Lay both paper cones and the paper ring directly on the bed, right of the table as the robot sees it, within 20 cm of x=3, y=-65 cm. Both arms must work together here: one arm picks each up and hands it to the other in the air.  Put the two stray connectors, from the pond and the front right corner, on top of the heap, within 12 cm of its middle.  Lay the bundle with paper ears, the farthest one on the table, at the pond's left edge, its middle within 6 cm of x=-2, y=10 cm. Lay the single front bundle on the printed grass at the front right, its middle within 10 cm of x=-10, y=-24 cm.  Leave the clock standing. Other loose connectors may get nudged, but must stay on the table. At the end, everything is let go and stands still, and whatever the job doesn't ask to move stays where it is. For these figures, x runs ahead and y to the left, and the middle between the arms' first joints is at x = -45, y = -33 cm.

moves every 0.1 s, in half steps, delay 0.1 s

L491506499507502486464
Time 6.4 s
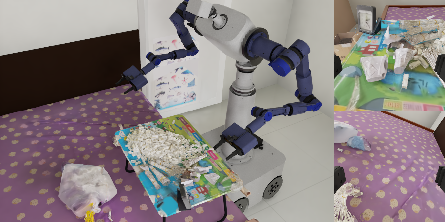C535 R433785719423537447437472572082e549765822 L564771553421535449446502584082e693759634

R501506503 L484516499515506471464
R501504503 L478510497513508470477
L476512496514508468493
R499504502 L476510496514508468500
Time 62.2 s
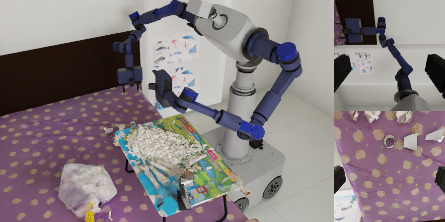C535 R448798734499600499406499467082e459725821 L489711621461504592502400505065e597740553

L517570579459522521500e471488511
L525590592451528530500e464484517
L534608596442536536500e460482519
L542620591437546539500e453476523
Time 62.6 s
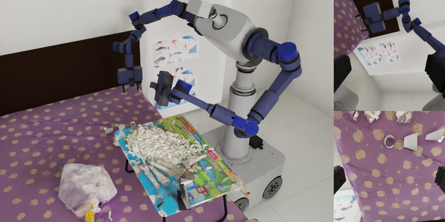C535 R448798734499600499405499467082e459725821 L495730640477532592528412538065e590737557

L547630580435554543500e449472528
L549630563434560544500e450472531
L550630541434568544500e449470533
L546622521435572543500e449468536
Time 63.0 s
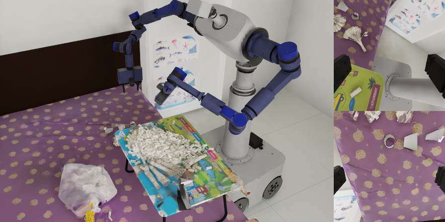C535 R448798734499600499405499467082e459725821 L506759654499571570574453549065e580731563

L541608504437574539500e454470536
L531592490441574533500e457470538
L520574477447570529500e461472536
L514560473450566524500e468476534
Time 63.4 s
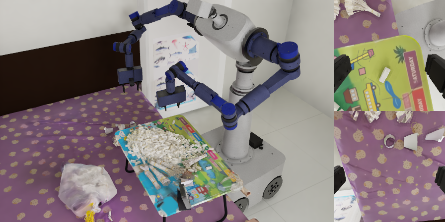C535 R448798734499600499405499467082e459725821 L513780652505595530599492510065e571725570

L507544471456558518500e471478531
L502528475467546514500e479482524
L499518480476532508500e486486517
L498510489485518504500e490492510
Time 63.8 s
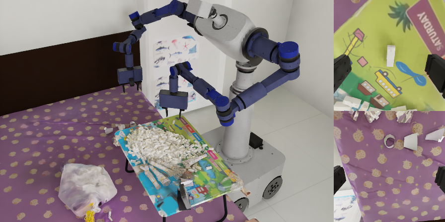C535 R448798734499600499405499467082e459725821 L514787647500600503597500475065e566722575

L499502497494506501500e498496503
hold
hold
hold
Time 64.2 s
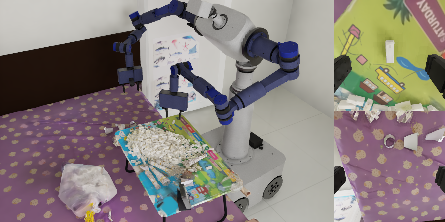C535 R448798734499600499405499467082e459725821 L514788646500600500596500472065e565721577

hold
L499512497501502503466
L502524494501502503466
L503522495500500500479
L501524498500500500494
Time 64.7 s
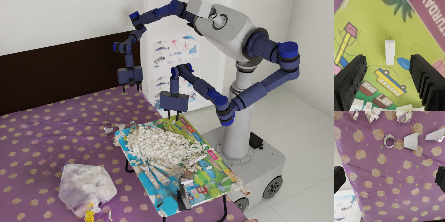C535 R448798734499600499405499467082e459725821 L514791646499600500596501471035e566722576

L500528500
L500520500
L500512500
L500510500
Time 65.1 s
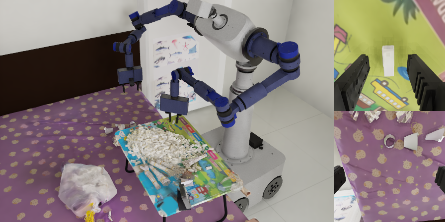C535 R448798734499600499405499467082e459725821 L514795646498600500596502471032e567724576

L500506500500500500467
L500502500500500500467
L500500500500500500481
L500500500500500500493
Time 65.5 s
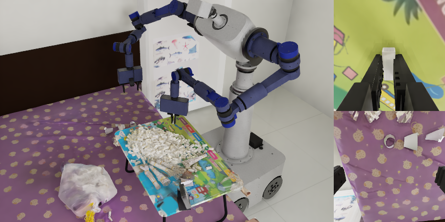C535 R448798734499600499405499467082e459725821 L514796646498600500596502471008e567724576

L500500500500500500493
L500500500500500500493
L500482500
L501464498
L485448473500484500492
L470438448500466500492
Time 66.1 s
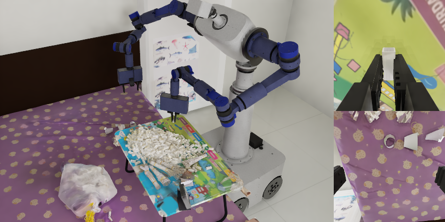C535 R448798734499600499405499467082e459725821 L513789644499600500597501475008e567722575

L463442436500462500492
L461446433500464500492
L463452436500464500492
L468458444500462500492
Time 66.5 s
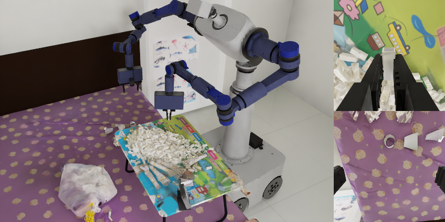C535 R448798734499600499405499467082e459725821 L505778630499600500600501504008e567717570

L484478470500480500492
L496494492
hold
hold
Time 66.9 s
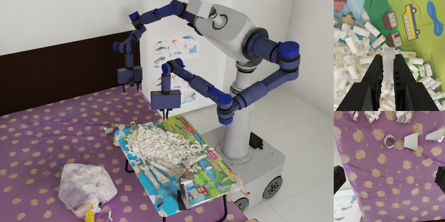C535 R448798734499600499405499467082e459725821 L502774626498600500599502514008e567714567

L482506473500480500492e502496494
L444520411499434497492e504484483
L420526361499404497492e504476476
L438516381499424502492e505482479
L477504448499470502492e505492489
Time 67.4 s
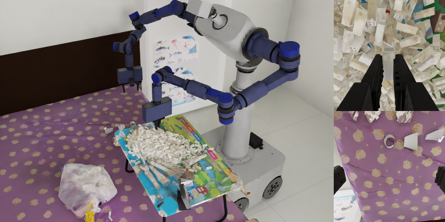C535 R448798734499600499405499467082e459725821 L490779603499600500577501563008e567711565

L495500489
hold
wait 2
L500512500
L500524500
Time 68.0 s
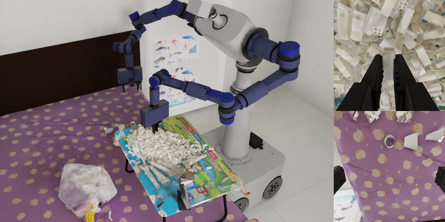C535 R448798734499600499405499467082e459725821 L490779602499600500576501565008e568711564

L502528501
L502520501
L500508500502500501516
L499500502502500501516
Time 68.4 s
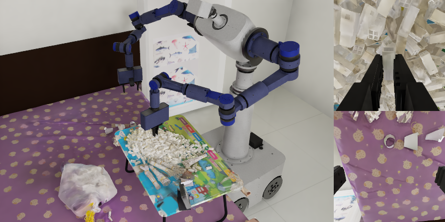C535 R448798734499600499405499467082e459725821 L490784602499600500576501565014e568713565

L500500500500500500509
hold
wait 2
L500482500
L500466500
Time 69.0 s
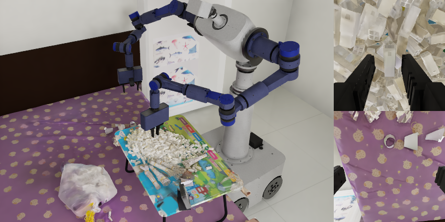C535 R448798734499600499405499467082e459725821 L490783602499600500576501565023e569712563

L520452485500484500509
L541442468500468500509
L545450463500464500500
L544462464500464500500
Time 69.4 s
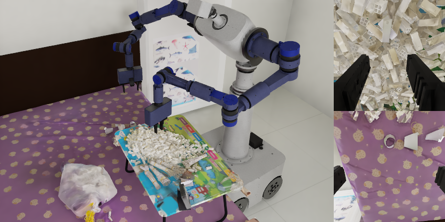C535 R448798734499600499405499467082e459725821 L496772597499600500562501579032e572710558

L526480479500482500500
L506496495
hold
hold
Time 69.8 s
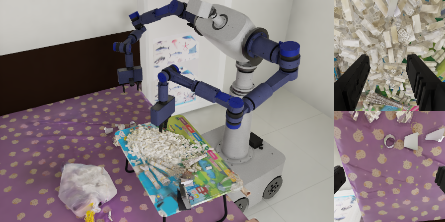C535 R448798734499600499405499467082e459725821 L500769595499600500555501584032e577710552

L506504492500494500500e506504495
L521516469500484500500e528512476
L548530440503470499500e557522452
L572540419503458499500e588530434
L595548403503448499500e613534427
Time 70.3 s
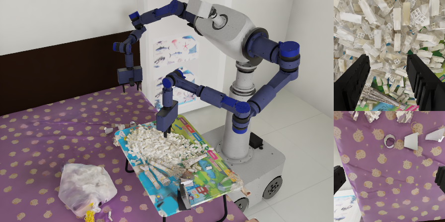C535 R448798734499600499405499467082e459725821 L509774584499600501536499593032e588713544

L611550401500442500500e630530429
L627548402500442500500e643524435
L631540415499444497500e645516446
L629532423498446496500e636506460
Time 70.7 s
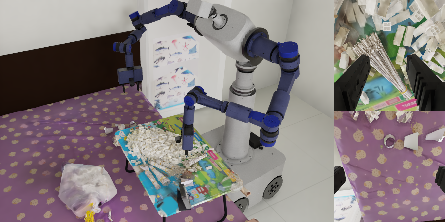C535 R448798734499600499405499467082e459725821 L535784564499600501492499600032e614718531

L614524442498456499500e621500471
L589516461498468499500e594496482
L553508478498482499500e552496492
L520504492498492499500e519498496
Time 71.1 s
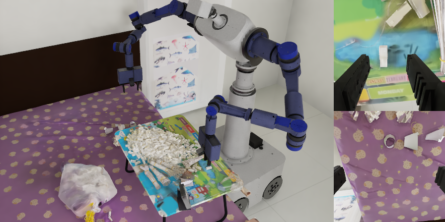C535 R448798734499600499405499467082e459725821 L553787555499600499468500595032e634719526

hold
hold
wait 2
L500512500502502501500
L500524500
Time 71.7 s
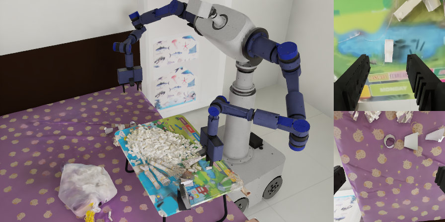C535 R448798734499600499405499467082e459725821 L553788555498600500467500594032e636719526

L500522500
L500522500
L500526500
L500520500
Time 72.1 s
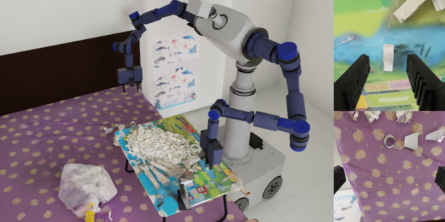C535 R448798734499600499405499467082e459725821 L553793555499600500467500594032e636720527

L499514502
L499512502
L502506501501500498468
L500502500501500498468
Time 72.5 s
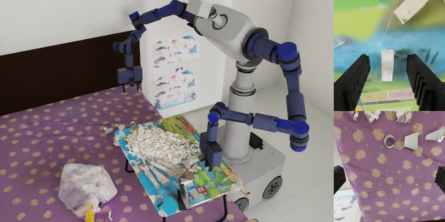C535 R448798734499600499405499467082e459725821 L553796555499600500467500594019e636721527

L500500500500500500481
L500500500500500500492
L500500500500500500492
L500500500500500500492
L500482500
L500462500
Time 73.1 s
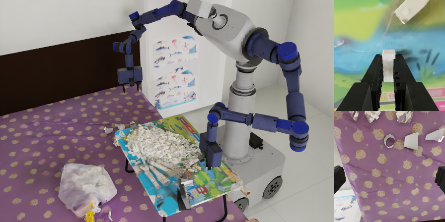C535 R448798734499600499405499467082e459725821 L554795555500600500467500594008e634720527

L473448515500516500492
L448440530500532500492
L435440538499534502492
L431444540499532502492
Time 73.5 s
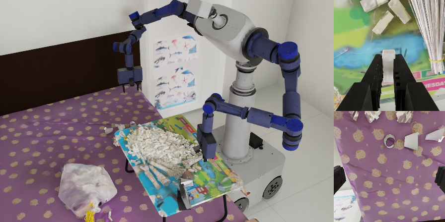C535 R448798734499600499405499467082e459725821 L545783560499600500485500599008e625717527

L436450537501518503492
L444458532
L470476516
L492494504
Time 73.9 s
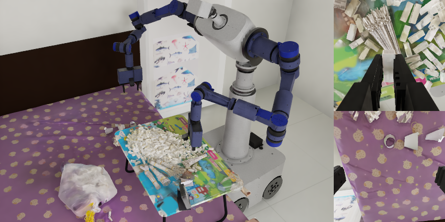C535 R448798734499600499405499467082e459725821 L534774567498600500493500600008e613714529

hold
hold
L489502505e487500505
L458506515501498498492e457500517
L423510532e423500535
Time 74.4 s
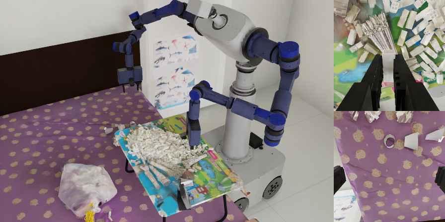C535 R448798734499600499405499467082e459725821 L531775568499600501492499600008e607714532

L396512550e399500552
L381512564e386496568
L379510575e384490581
L387506581e393488587
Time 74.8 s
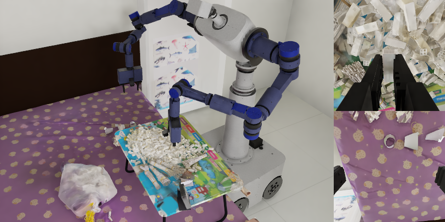C535 R448798734499600499405499467082e459725821 L507778580500600501491499600008e587713544

L406504574e411486585
L429502558497500501492e434488569
L460498538e460492545
L485498519e486496517
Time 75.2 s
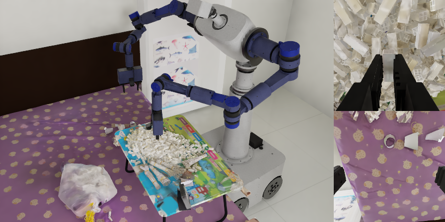C535 R448798734499600499405499467082e459725821 L491779593499600500492500600008e572711558

L496500502
hold
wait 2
L500512500
L499524502
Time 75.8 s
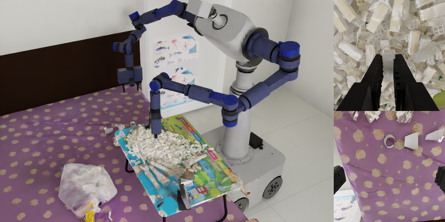C535 R448798734499600499405499467082e459725821 L491779593499600500492500600008e571711559

L499528502
L502520501
L502508501500502500516
L500502500500502500516
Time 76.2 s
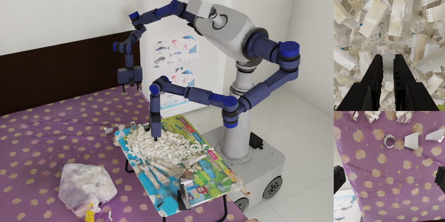C535 R448798734499600499405499467082e459725821 L491783593499600500492500600014e571713560

L498500499500500500509
hold
hold
hold
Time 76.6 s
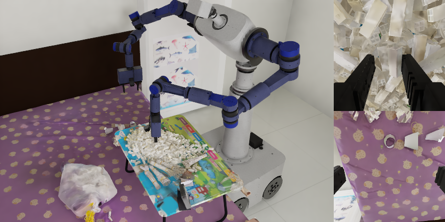C535 R448798734499600499405499467082e459725821 L491783593499600500492500600023e571712560

L500482500
L501466498
L523452487500484500511
L546442478500466500511
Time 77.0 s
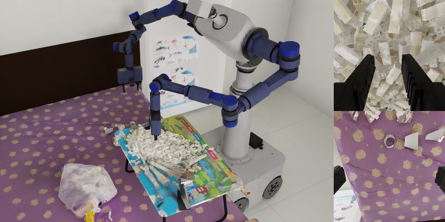C535 R448798734499600499405499467082e459725821 L493778592499600500487500599030e573711557

L551450472500464500500
L548462472500464500500
L527480485500480500500
L506496495
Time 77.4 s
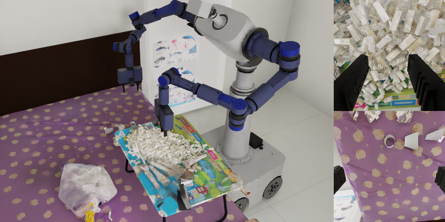C535 R448798734499600499405499467082e459725821 L502769587499600500464500593034e578710550

hold
hold
L515510488e516508487
L552534458500494500500e558526457
L600560430500490500500e608542430
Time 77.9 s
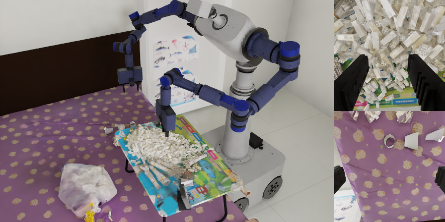C535 R448798734499600499405499467082e459725821 L506772584499600500463500593034e587712545

L640574419500488500500e646546420
L654570423500488500500e660538428
L642556444501492498500e644526448
L593534469499494497500e593512474
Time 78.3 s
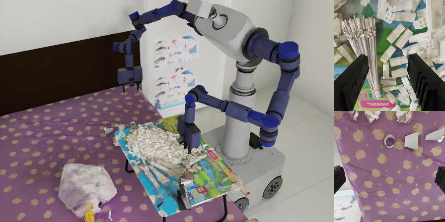C535 R448798734499600499405499467082e459725821 L536786569499600500457500590034e610719533

L539512488e537504491
L508502496
hold
hold
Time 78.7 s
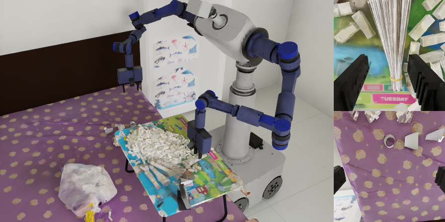C535 R448798734499600499405499467082e459725821 L541788568500600499456500590034e619721530

hold
L498512499
L498524499
L499522497502500501500
L501522498
L500526500
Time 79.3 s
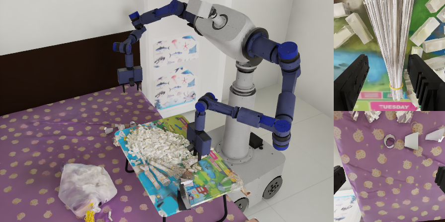C535 R448798734499600499405499467082e459725821 L541792568499600500455499589034e620722531

L500518500
L500510500
L500510500
L502508501500500500466
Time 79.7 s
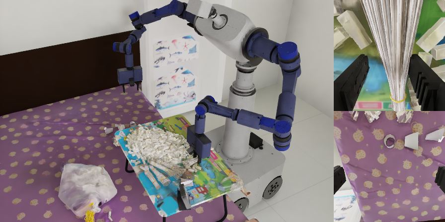C535 R448798734499600499405499467082e459725821 L541795567499600500455499589034e620723531

L500502500500500500466
L500500500500500500478
L500500500500500500478
L500500500500500500478
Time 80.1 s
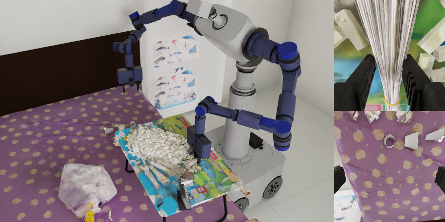C535 R448798734499600499405499467082e459725821 L541795567499600500455500589022e620723531

L500484500
L500466500
L494448520500516500490
L489434538499532502490
L485432548499536502490
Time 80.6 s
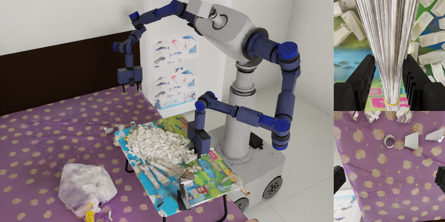C535 R448798734499600499405499467082e459725821 L540786571499600500466500594022e616720531

L481434553500536500490
L482436555500536500490
L482436555499538502490
L484442549499538502490
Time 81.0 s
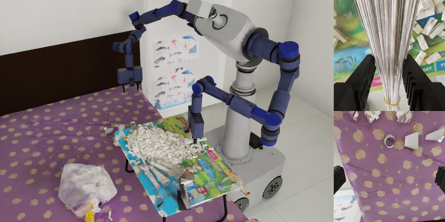C535 R448798734499600499405499467082e459725821 L536772583499600500494500600022e606714532

L485448543500536500490
L491472523500520500490
L496492507
hold
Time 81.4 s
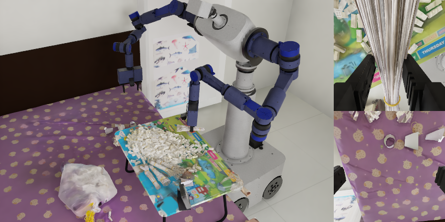C535 R448798734499600499405499467082e459725821 L534765589498600500511500599022e599710534

hold
L499504504500504500490e496502502
L493514517501514498490e486508510
L484528535501528498490e473514523
L476540554500540500490e460520534
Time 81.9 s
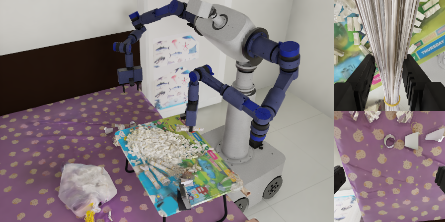C535 R448798734499600499405499467082e459725821 L533768593499600500522500597022e596712537

L472546566500548500490e452524542
L473552576501556498490e448528552
L474554584501560498490e446530558
L477552588500560500490e450530560
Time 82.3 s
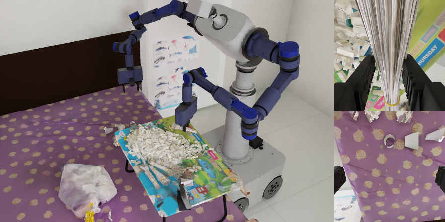C535 R448798734499600499405499467082e459725821 L527779608500600500561500580022e587717546

L479550587500558500490e454528561
L485544582500552500490e461524558
L488534571499544502490e469520549
L493526553499532502490e479516539
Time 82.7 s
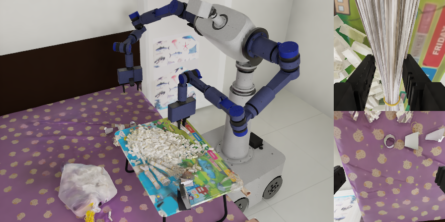C535 R448798734499600499405499467082e459725821 L523788625499600500587501549022e578722557

L496514531502518501490e488508521
L499504512502508501490e496502507
hold
hold
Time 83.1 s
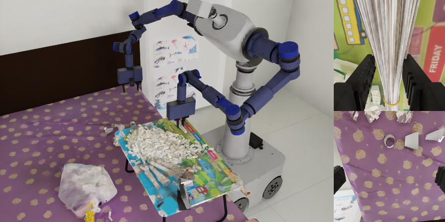C535 R448798734499600499405499467082e459725821 L522790629499600500591501542022e576724561

hold
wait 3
L498512499
L500526500499498497490
L502528501499498497479
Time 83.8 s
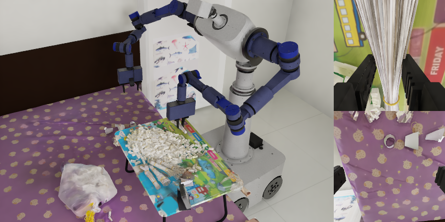C535 R448798734499600499405499467082e459725821 L522792629499600500591501542020e577724561

L499520502500500500480
L499508502500500500518
L500502500500500500518
L502502501500500500512
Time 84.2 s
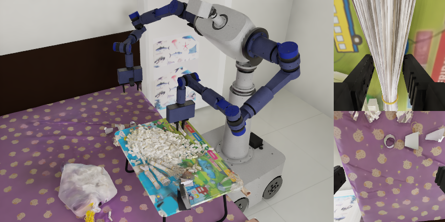C535 R448798734499600499405499467082e459725821 L522795629499600500591501542037e577726562

hold
hold
hold
L500480500
L498462499
